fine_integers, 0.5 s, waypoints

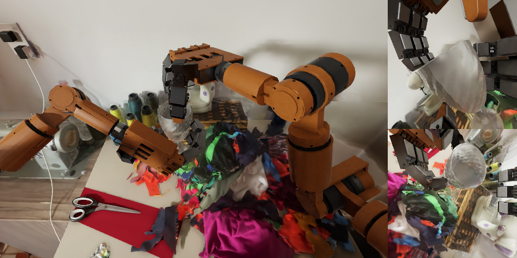R 496 29 357, -29 6 -96, -89 36 29, 114, tips -131 -32 146, -226 -161 110, -202 -193 107, -174 -219 95. L 513 71 253, 99 -17 0, -17 -95 26, 47, tips -129 47 139, -160 129 119, -130 152 120, -94 165 108. Base. Camera 83 0 679, 71 0 -70, 0 -100 -1
49550,2911,35723,16408,-24119,-3196,11400,-13142,-3207,14571,-22553,-16135,10980,-20175,-19300,10704,-17364,-21861,9463,51337,7073,25332,20263,907,19836,4692,-12867,4740,13867,-15990,12874,11925,-13026,15195,12042,-9383,16464,10775,0,0,0

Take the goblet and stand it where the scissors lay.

49665,2897,38835,16413,-24186,-3230,11380,-13139,-3206,14571,-22555,-16136,10978,-20178,-19302,10701,-17367,-21863,9461,51337,7071,25337,20242,905,19843,4463,-12863,4758,13856,-15991,12877,11934,-13026,15196,12048,-9386,16483,10852,-2,1,4
